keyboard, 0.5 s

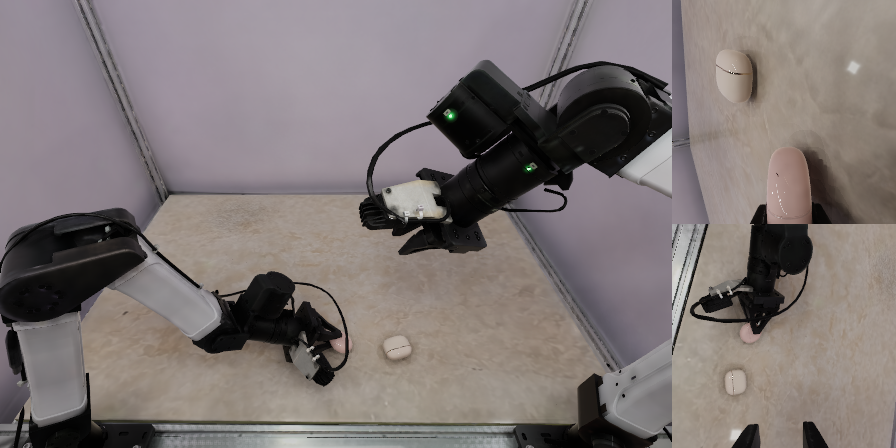R 91 305 334, -52 82 25, -20 -39 90, 23. L -12 613 375, 80 57 19, -51 81 -29, 20. Camera 642, -1 64 77, 100 1 0

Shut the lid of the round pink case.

R> x1 L> s2 z10
